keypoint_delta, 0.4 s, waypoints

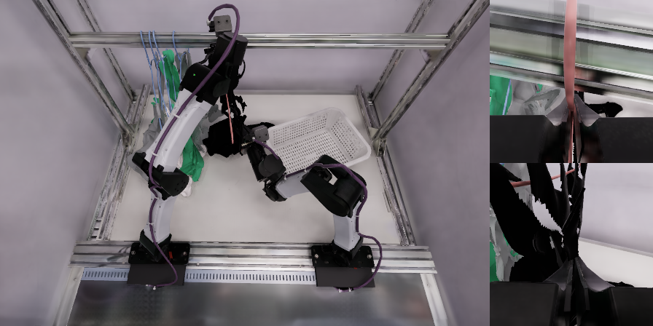R -13 733 558, -34 -29 89, 93 1 36, 4. L -72 542 642, -14 34 93, 99 -2 16, 4. Camera 957, -1 87 50, 100 1 0

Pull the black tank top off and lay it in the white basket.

R499506500500507503492506500 L499500504495500500504500501
